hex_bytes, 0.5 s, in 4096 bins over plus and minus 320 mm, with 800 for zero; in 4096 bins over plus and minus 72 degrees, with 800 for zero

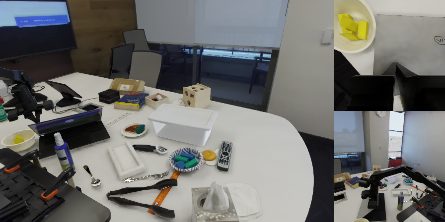R -646 467 860, 4 99 14, 87 -10 48, 0. Camera 620, -2 44 90, 100 4 0

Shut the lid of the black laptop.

79681B87784C7E17F4FFF
